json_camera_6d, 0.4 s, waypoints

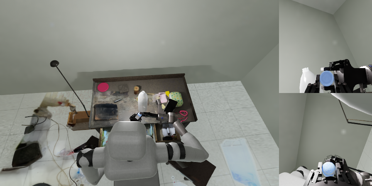R 7 161 1071, -97 -16 -20, -24 35 90, 30. L -3 172 1070, 60 -76 -25, 78 63 -3, 30. Camera 1270, -1 -53 -85
{"right": {"position": [0.007, 0.161, 1.071], "rotation": [0.079, -0.922, 0.378, -0.243, 0.350, 0.905], "gripper": 0.030}, "left": {"position": [-0.003, 0.172, 1.070], "rotation": [-0.181, 0.179, -0.967, 0.779, 0.626, -0.030], "gripper": 0.030}}

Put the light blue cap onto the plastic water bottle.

{"right": {"position": [0.007, 0.160, 1.069], "rotation": [0.078, -0.923, 0.377, -0.247, 0.348, 0.904], "gripper": 0.014}, "left": {"position": [-0.004, 0.172, 1.071], "rotation": [-0.181, 0.179, -0.967, 0.778, 0.627, -0.029], "gripper": 0.063}}
